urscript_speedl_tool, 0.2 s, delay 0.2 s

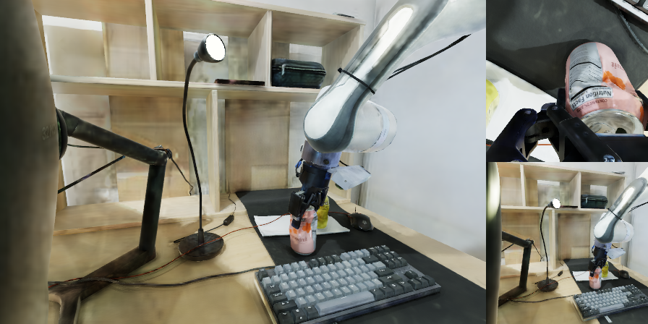R 163 251 534, -14 98 13, -75 -2 -66, 67. Camera 339, 0 16 99, 100 0 0

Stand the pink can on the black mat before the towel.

speedl(in_tool([0.001, 0.001, -0.003, 0.01, 0.01, -0.01]), a=5)
rq_move(56)
